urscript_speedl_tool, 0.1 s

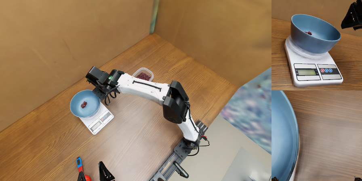R -186 625 327, -42 86 29, 55 -1 84, 50. L -166 584 -46, -37 9 92, 86 -35 38, 89. Camera 766, 1 88 47, 100 -1 0

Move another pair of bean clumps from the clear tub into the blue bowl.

speedl(in_tool([-0.067, 0.128, -0.027, 0.03, -0.19, 0.04]), a=5) # right
rq_move(114) # right
speedl(in_tool([0.000, 0.000, 0.000, 0.00, 0.00, 0.00]), a=5) # left
rq_move(0) # left
